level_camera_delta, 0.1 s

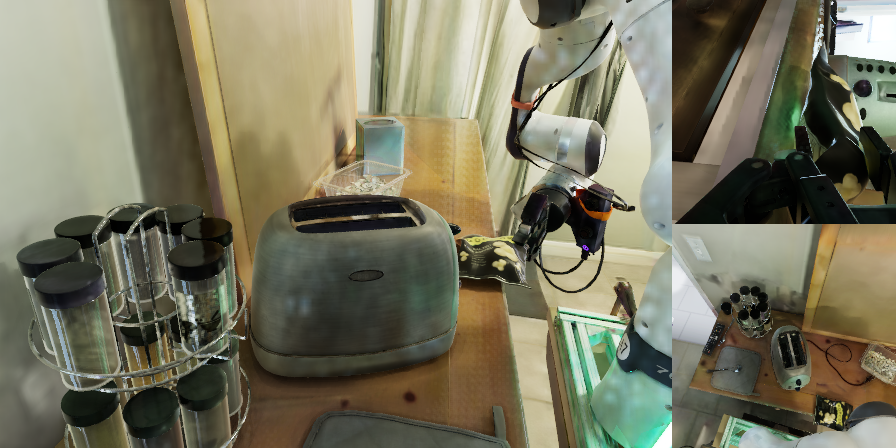R 316 398 700, -62 17 -77, -11 -99 -13, 36. Camera 422, -1 44 90, 100 1 0

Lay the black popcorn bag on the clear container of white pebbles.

R501474505501500500464
